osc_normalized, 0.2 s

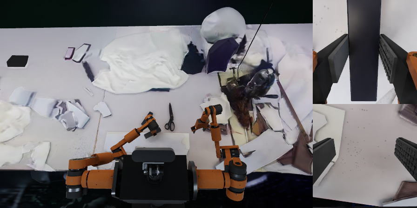R 418 -321 133, 0 0 -100, 21 -98 0, 71. L 438 37 65, 8 -5 -100, -87 -49 -5, 34. Camera -143 -28 1472, 52 2 -85, 0 -100 -2

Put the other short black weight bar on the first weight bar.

[0.000, 0.000, 0.000, 0.000, 0.000, 0.000, -0.99, 0.429, 0.147, -0.012, -0.059, -0.020, 0.375, 1.00]
